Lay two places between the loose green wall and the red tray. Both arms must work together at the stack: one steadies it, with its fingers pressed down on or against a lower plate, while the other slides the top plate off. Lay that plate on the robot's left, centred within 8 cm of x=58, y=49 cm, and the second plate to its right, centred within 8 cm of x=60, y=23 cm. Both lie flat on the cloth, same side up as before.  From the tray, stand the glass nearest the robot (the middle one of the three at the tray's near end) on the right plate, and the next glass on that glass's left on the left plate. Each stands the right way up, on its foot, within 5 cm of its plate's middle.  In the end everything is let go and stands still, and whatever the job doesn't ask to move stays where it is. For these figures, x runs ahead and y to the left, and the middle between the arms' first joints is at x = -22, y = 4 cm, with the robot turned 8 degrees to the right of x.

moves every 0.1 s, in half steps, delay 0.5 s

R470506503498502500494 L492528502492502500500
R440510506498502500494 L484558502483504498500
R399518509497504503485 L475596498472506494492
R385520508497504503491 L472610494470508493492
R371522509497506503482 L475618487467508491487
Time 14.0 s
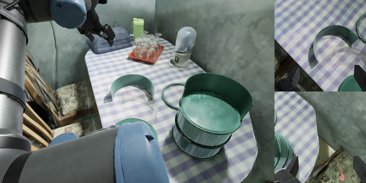C543 R637572322521587544590499457087 L464574408519588544591501458088

R371522511496506501491 L478614483467510489495
R371522511497506503481 L482608473466510487490
R371522511497506503490 L483606469468510485495
R371524511497506503481 L487600462470510484490
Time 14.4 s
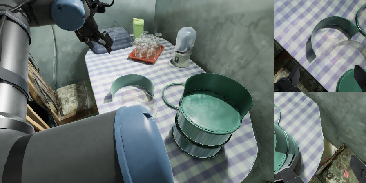C543 R625575323521588542590500456076 L461586408522592533590494456084

R369528512497504503491 L488596458469508482495
R371538511495504503482 L495588454469510481490
R369546512495504503491 L497584451471508480495
R370562514494504501482 L504576448472510478490
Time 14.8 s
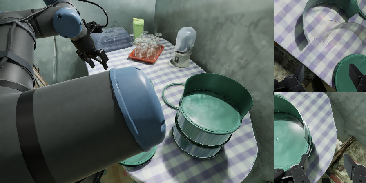C543 R598579325521590538588500452052 L457609404531595509585476454070

R370570514497502503491 L505570443474508475495
R372584513495500503482 L511562442473508473490
R371590511495500503490 L511558440475506473495
R381600511494500501484 L517548441477506472490
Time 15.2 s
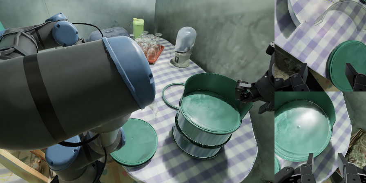C543 R575586328520591535586500449033 L455626396542590488579457456060

R392604511496500501493 L519544438479506470495
R412610510496500501488 L522540444479506472491
R422612510496500501495 L521540448482504473500
R444618507498500500493 L522546462487502480495
